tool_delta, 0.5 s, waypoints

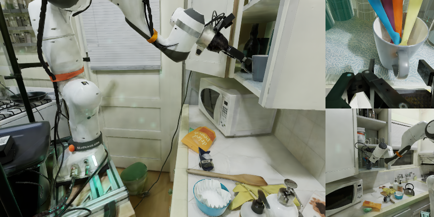R 342 73 694, 86 50 -13, -15 0 -99, 70. Camera 512, 0 37 93, 100 1 0

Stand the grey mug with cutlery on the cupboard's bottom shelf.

R498507391498499500518
